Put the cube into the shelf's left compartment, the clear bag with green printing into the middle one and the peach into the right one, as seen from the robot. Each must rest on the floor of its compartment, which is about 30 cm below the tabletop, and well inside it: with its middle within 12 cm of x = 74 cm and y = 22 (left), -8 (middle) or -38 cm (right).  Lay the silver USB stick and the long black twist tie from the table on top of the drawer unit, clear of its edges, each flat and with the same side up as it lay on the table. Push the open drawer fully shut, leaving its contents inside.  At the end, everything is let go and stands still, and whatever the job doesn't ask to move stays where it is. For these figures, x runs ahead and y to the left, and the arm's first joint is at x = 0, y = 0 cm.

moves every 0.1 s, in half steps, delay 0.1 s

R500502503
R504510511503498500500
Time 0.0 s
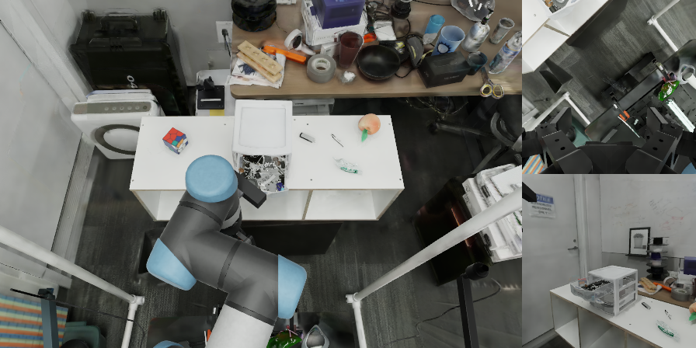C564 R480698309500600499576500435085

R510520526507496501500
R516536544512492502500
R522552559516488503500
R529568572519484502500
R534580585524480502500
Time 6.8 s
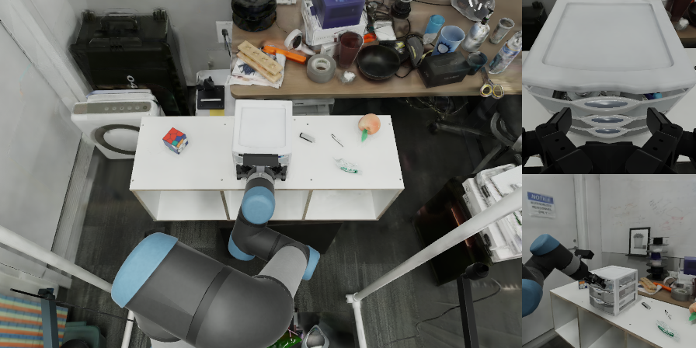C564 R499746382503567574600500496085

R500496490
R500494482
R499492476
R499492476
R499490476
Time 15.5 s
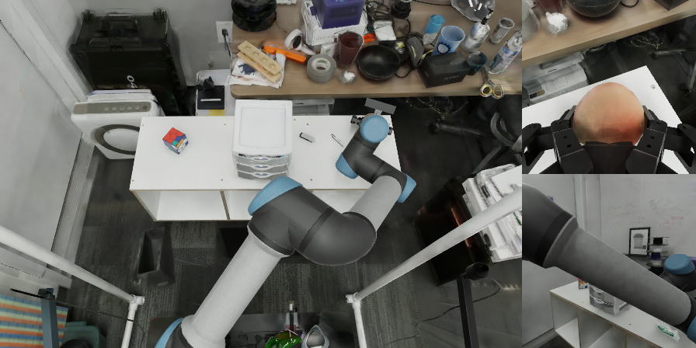C564 R595772434523578558593500462064

R496478502500498500460
R496466502
R497454500
R499446502
R500452503
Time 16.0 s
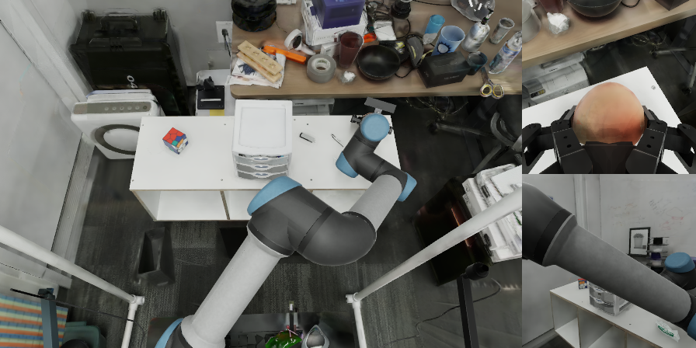C564 R595770434523578558593501462064

R500460503
R500468503
R500474503
R500478503
R500480503
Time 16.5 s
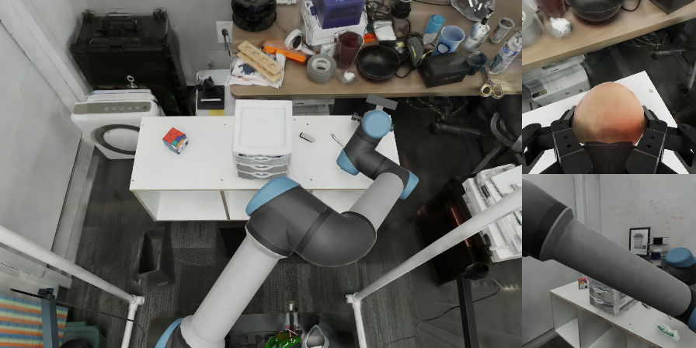C564 R595767434523579558593501463064

R500486503
R499492502
hold
hold
R500504500
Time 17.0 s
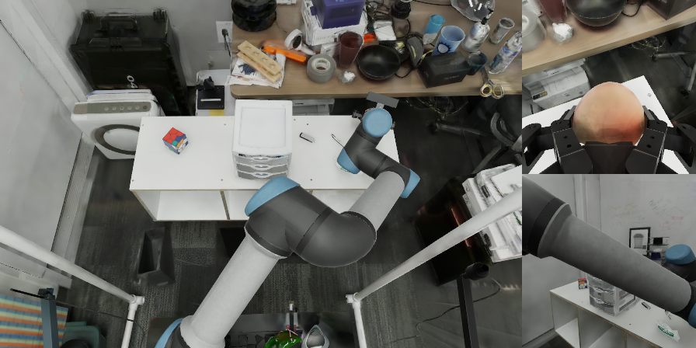C564 R595764434523578558593500463064

R500506500
R500506500
R500504500
R501504498
R501506498
R501506498
R501504498
R499504492
R495498468496502499490
R490492430488502498490
R481482387483502496490
R468472340477502497490
R452468299471502497490
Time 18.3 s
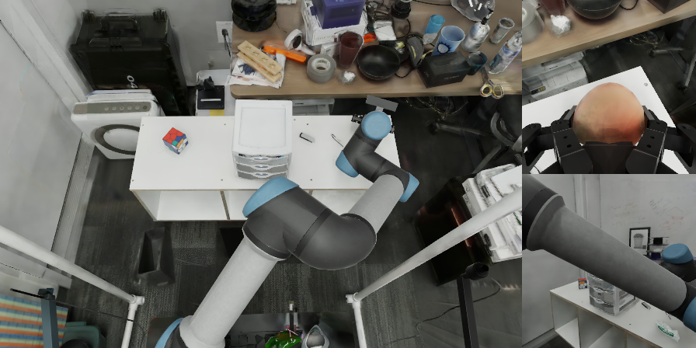C564 R594764428524580555593498463064

R434468264467500496490
R416472241466500498490
R429480293473500499490
R419486289473500499490
R410492293474498500490
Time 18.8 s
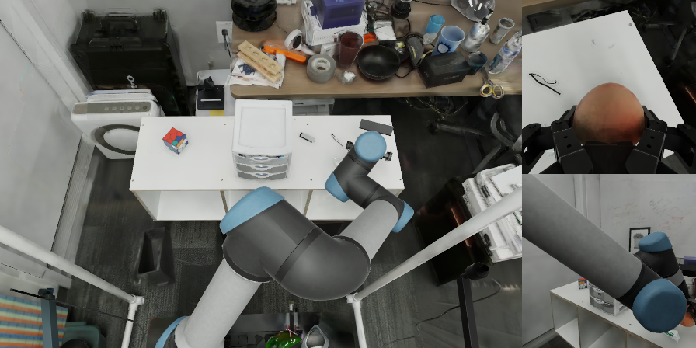C564 R584760396525587542593491463064

R405498294474498500490
R408500309477498500490
R425502349482498500490
R448502396487500500490
R469500436493500499490
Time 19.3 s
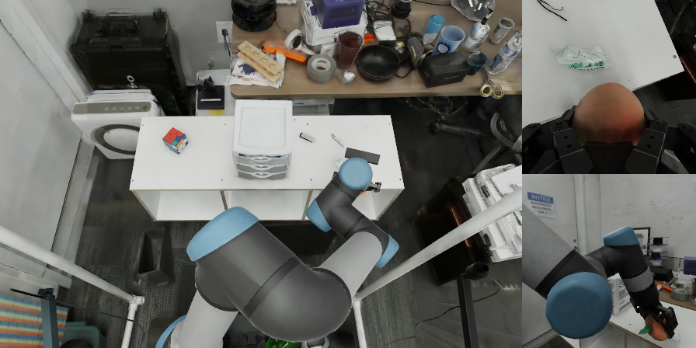C564 R572760368524592532593487466064

R484498466
R492498481
R496496489
R498496493
R499496494
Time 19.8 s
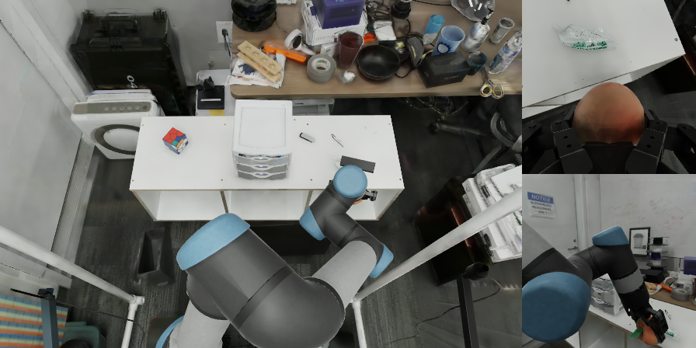C564 R569761362525592529593486466064

hold
hold
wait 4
R504520501499498502490
R514570496492496504490
R524644483487494507490
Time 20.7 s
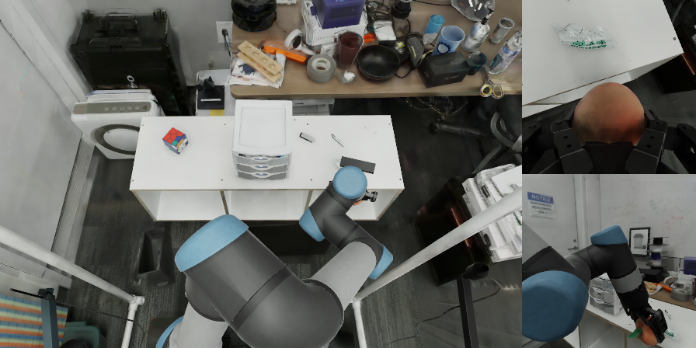C564 R569761361525592529593486466064

R529724467478490511490
R525698469482492509490
R519744451477490512490
R507770434476488514490
R503720443480490512490
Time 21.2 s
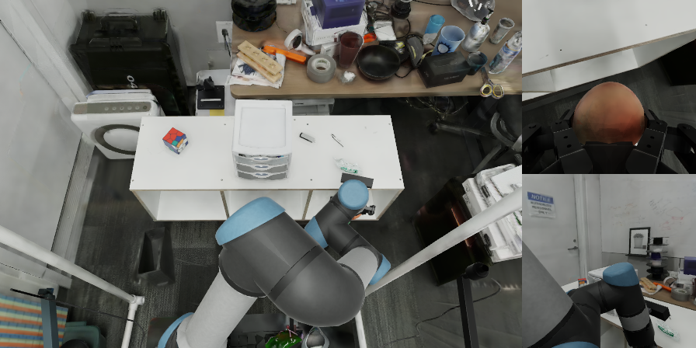C564 R572787357519596522595487471064

R493734430481490513490
R484718428481490513490
R482686436486492511490
R485636452488494508490
R488586470493496505490
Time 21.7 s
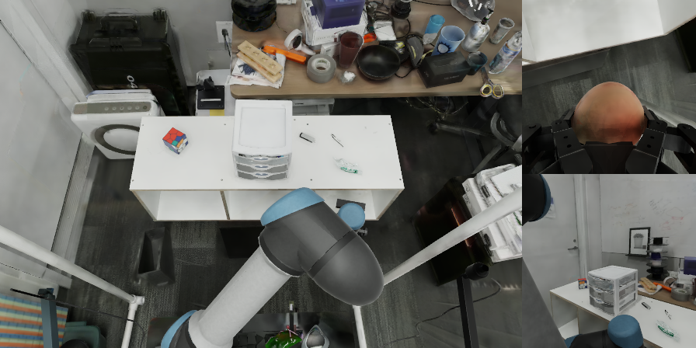C564 R571820347512598513597491477064

R493548484
R496526492
R500514497
R500508497
R500506500
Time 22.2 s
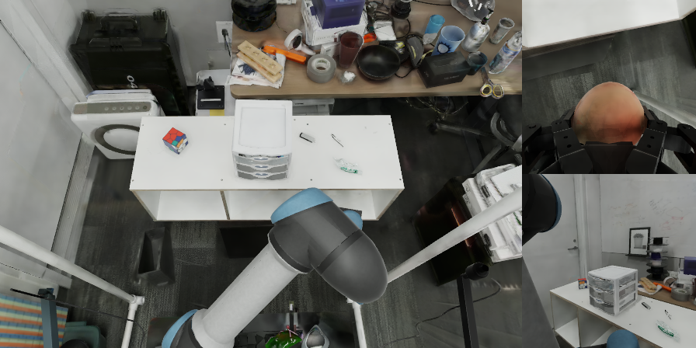C564 R570828345510599511597492479064

hold
hold
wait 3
R507506526507500501490
R525526593525498497490
R543548679551496498490
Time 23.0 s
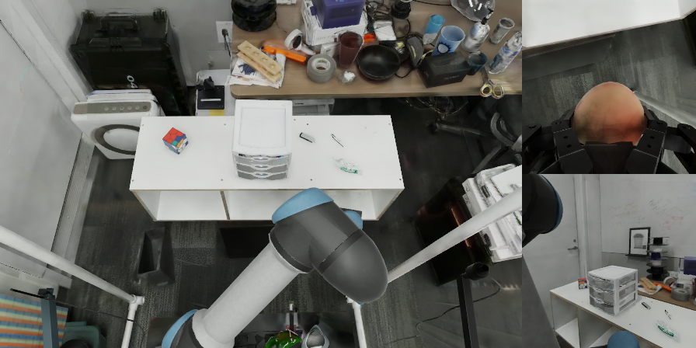C564 R571829345510599512597492479064

R548566755575490497490
R539556722565492496490
R523558738573486495490
R503552719572484497490
R492542684562484499490
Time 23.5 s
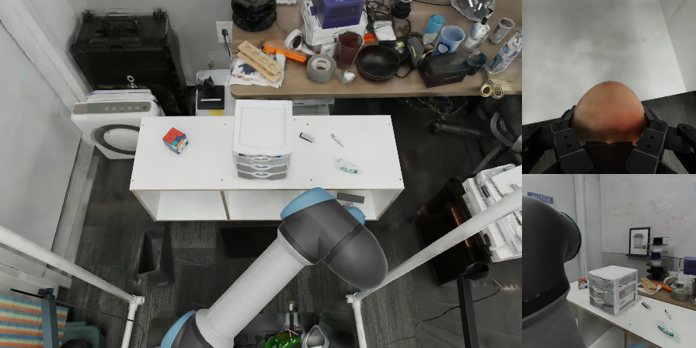C564 R577837376511590542598497480064

R488530632547486499490
R487518580528490500490
R492510542516494500490
R494504521507496501490
R495502509
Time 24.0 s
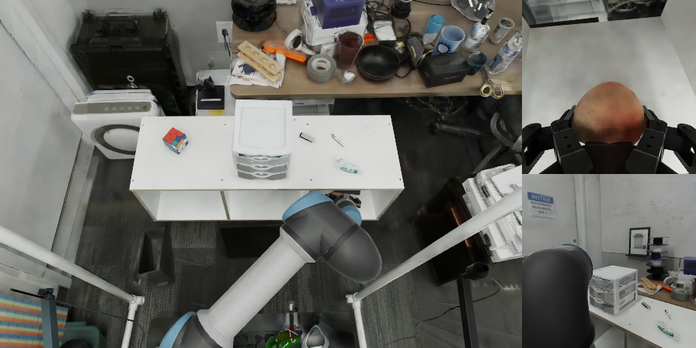C564 R576841395509578561599500486064

R496500505
R496500502
hold
hold
hold
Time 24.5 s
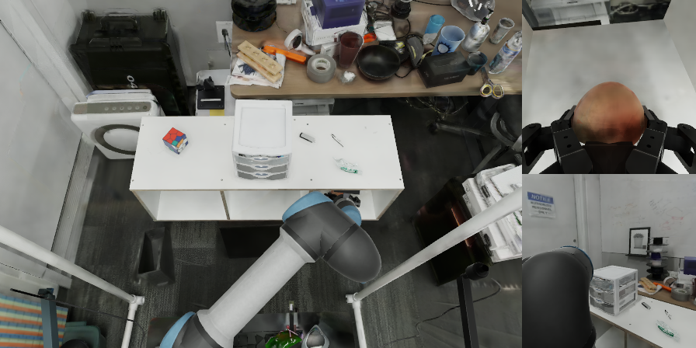C564 R576842396508578563599500487064

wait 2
R501510506
R501520511
R502528517
R502530517
R504530514
R502522510500502500521
R503516505500502500521
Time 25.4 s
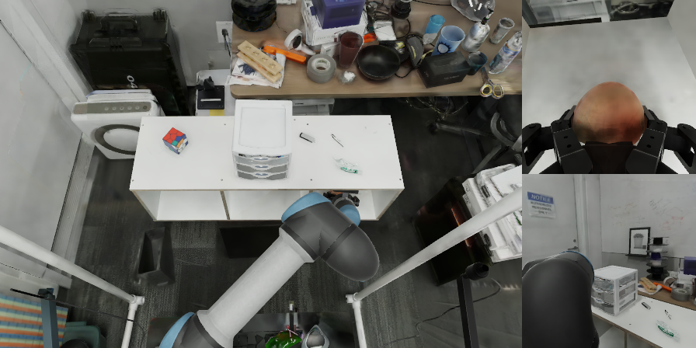C564 R576845398508578563599500487064

R502510504500502500521
R502506501500500500521
R502502501500500500518
hold
R500492490
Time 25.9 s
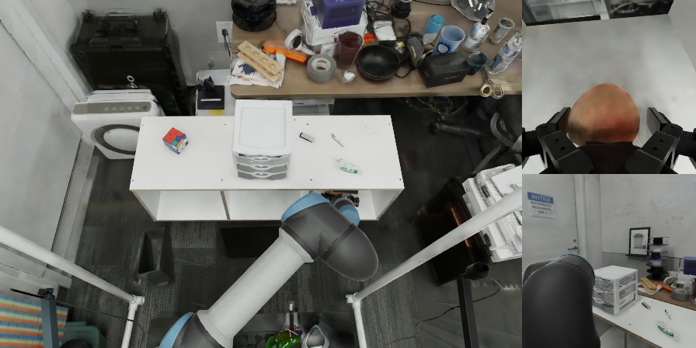C564 R576847398508578562599500487085

R498484480
R497476472
R498468467
R498462465
R499466473
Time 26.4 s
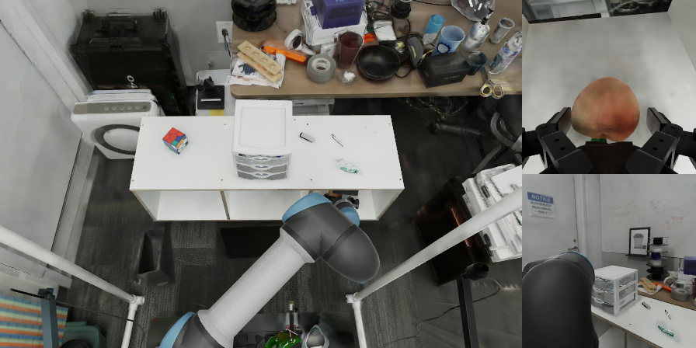C564 R575845396508578562599501487085

R500464472
R498462470
R498460467
R498458465
R498456465
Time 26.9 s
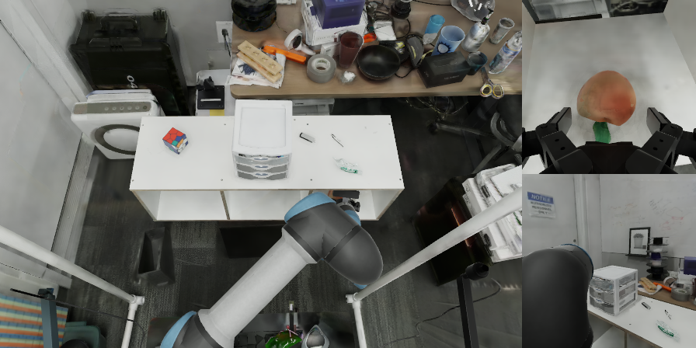C564 R575841391508578562599501487085

R500464472
R500466472501500498475
R500466472501500498475
R500472477501500498475
R501478483
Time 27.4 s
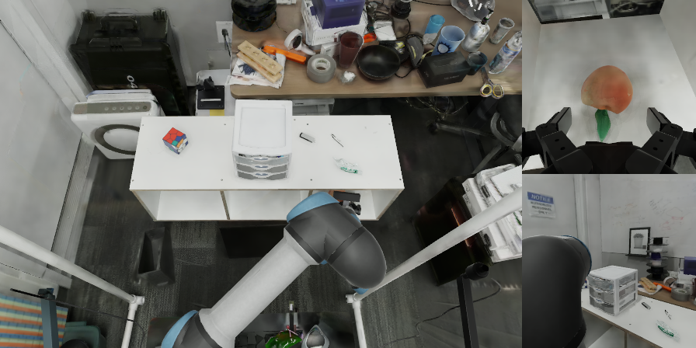C564 R574838386508578562599501487078

R502482488500500500488
R502486494
R503488497
R503492500
hold
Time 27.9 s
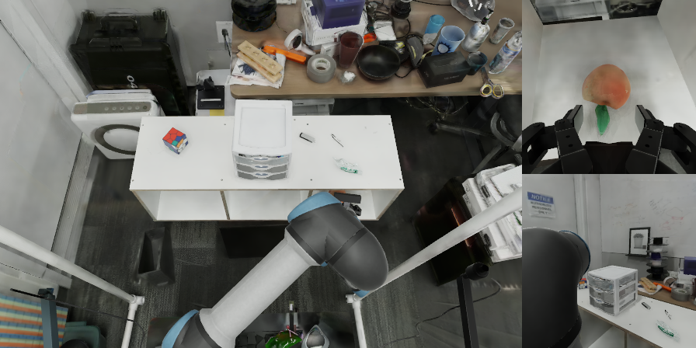C564 R574835384508578562599500487060

hold
hold
R499504502
R499504502
hold
hold
hold
R497504500
R497504500
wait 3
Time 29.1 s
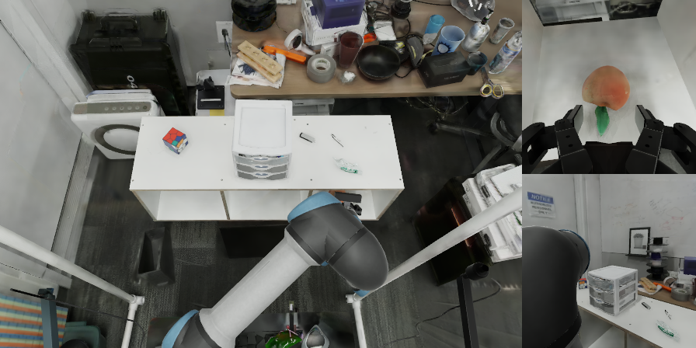C564 R574835385508578562599500487060

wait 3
R502500491496506502500
R501502467484520510500
R498504429469540519500
R492502386452562528500
R482494344438582532500
R472484310429592530500
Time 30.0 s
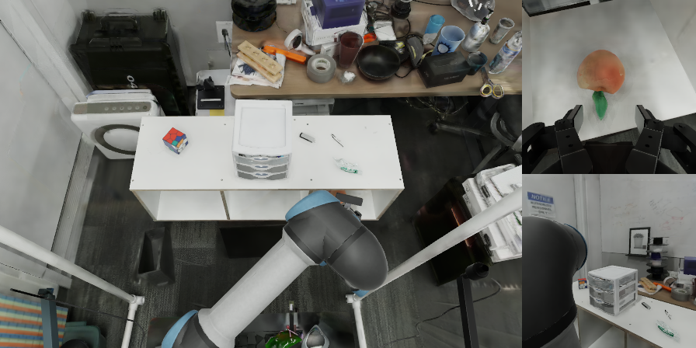C564 R574836378511585552596505472060

R463472295427594523500
R460464302432584517500
R463464339446566510500
R474470389463544504500
R482478434479526501500
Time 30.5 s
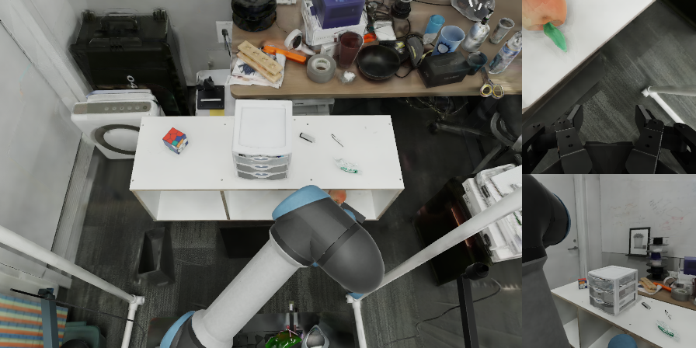C564 R569834350514598513574499433060

R491486464487512500500
R495490483494506501500
R498492493
R498492496
R498494499
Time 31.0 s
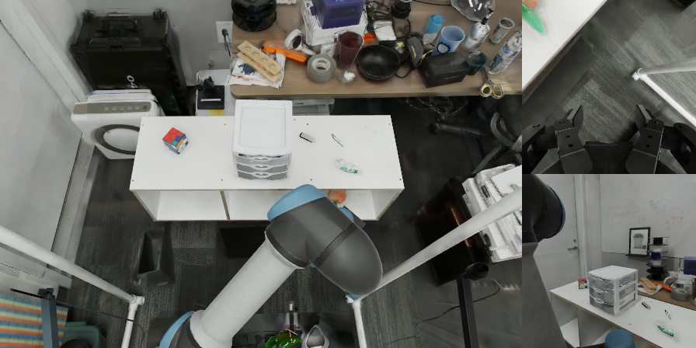C564 R568832344514599505568494427060

R500496500
hold
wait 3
R503486505503504500500
R511444522507514498500
R518384541514528499500
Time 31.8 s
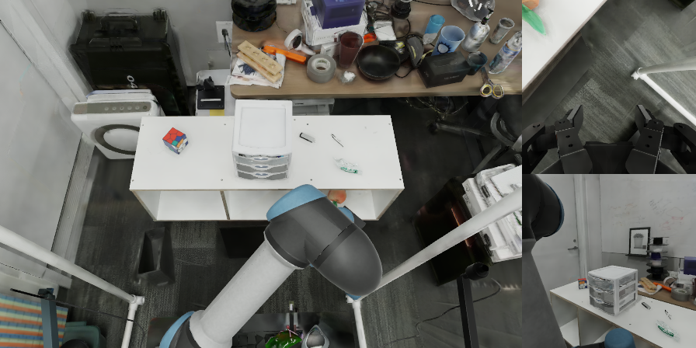C564 R568831344514599505568494427060

R522314559523544498500
R520252570531558500500
R513290557526550500500
R504264552529556503500
R490250544532558505500
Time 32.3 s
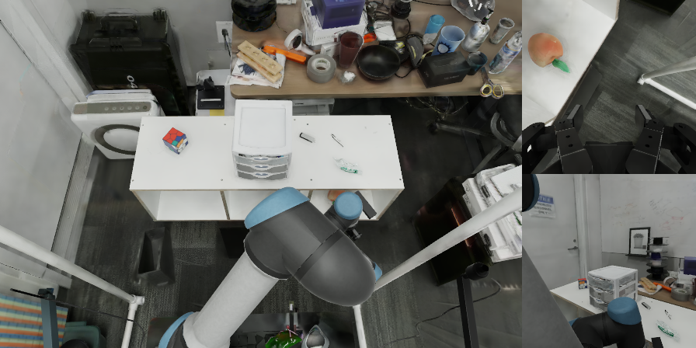C564 R571805352517598513550502414060

R489302532525546505500
R479294526526548506500
R475312518525544505500
R474344513522536505500
R479388506515526504500
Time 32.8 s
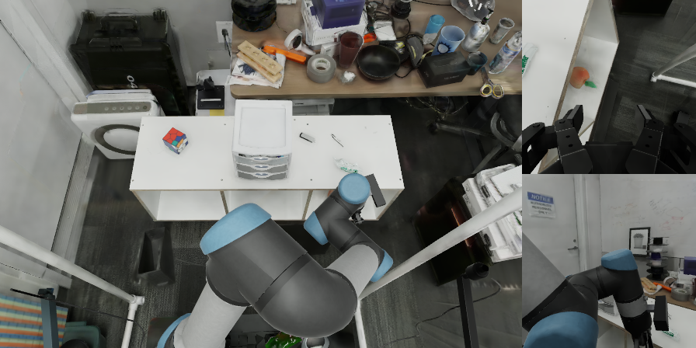C564 R570773357519596521527516405060

R485432503510516503500
R490464500504508501500
R494484501
R496494499
hold
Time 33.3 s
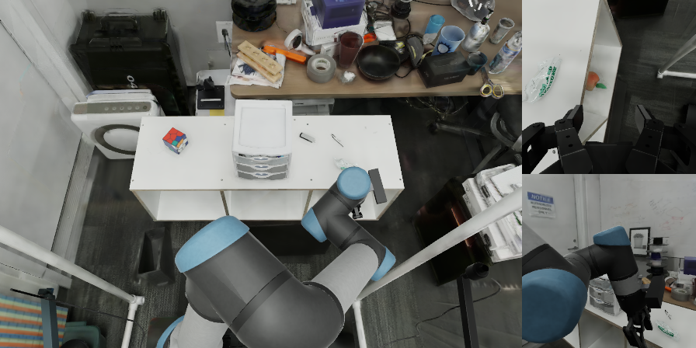C564 R568762358521595525518521404060

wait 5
R503502505499502502500
R508504519496510502500
R515508538490520502500
R521512563485532503500
R525516587479544501500
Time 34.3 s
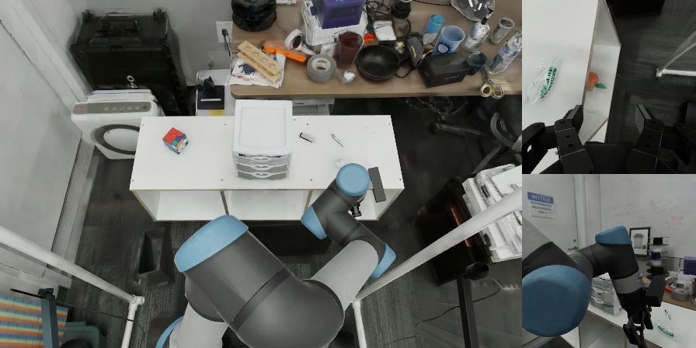C564 R568762359521595522514520403060

R522516606474554500500
R518516620472560493500
R511514630472564487500
R502510631474564481500
R492506627475560477500
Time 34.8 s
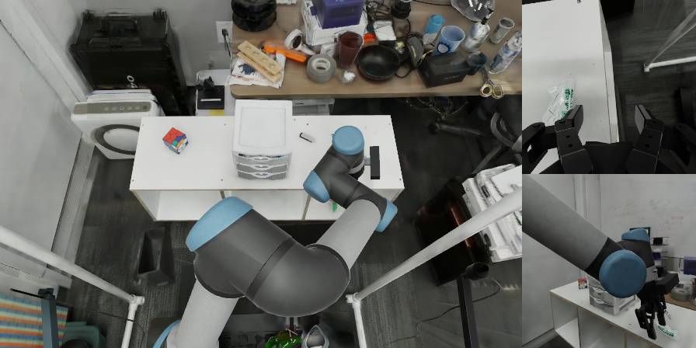C564 R571764374526597503487507401060

R486504615479552475500
R482502599483542476500
R483500574490532481500
R488502550493520487500
R493502531496512492500
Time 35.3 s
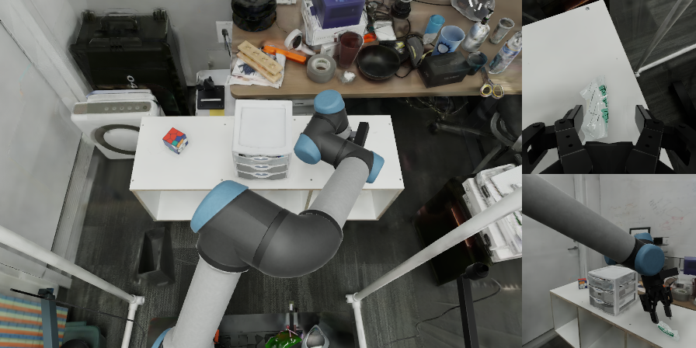C564 R569764390535593486463500407060

R497504516498506496500
R501504508
R501504506
R502504504
R502504504
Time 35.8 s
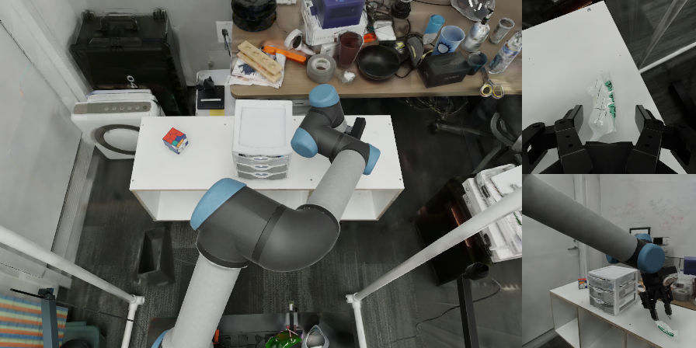C564 R568764393537591483459500409060

R502504501
hold
hold
hold
hold
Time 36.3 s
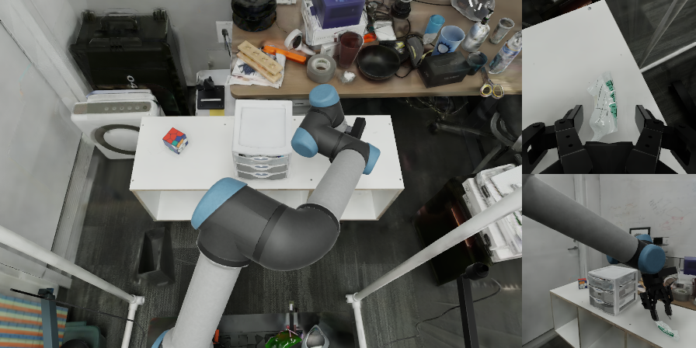C564 R568765393537591483459500409060

hold
R498510506500494500500
R498520512500488500500
R497522513500486500500
R498532509500488500500
R502538504500492500500
R503544500
R504546498
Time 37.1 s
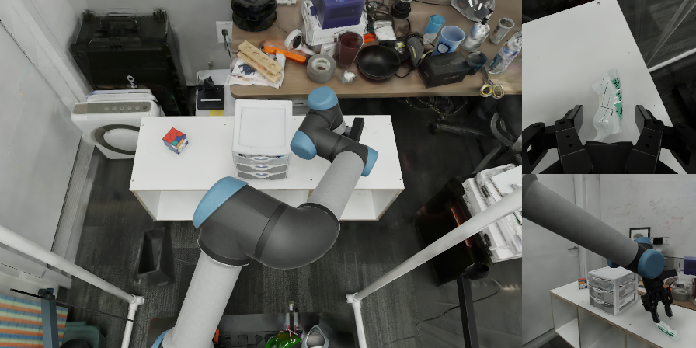C564 R569768395538591486464500407060

R504544495
R504538495
R502532494499500502495
R501528496499500502495
R501522496499500502485
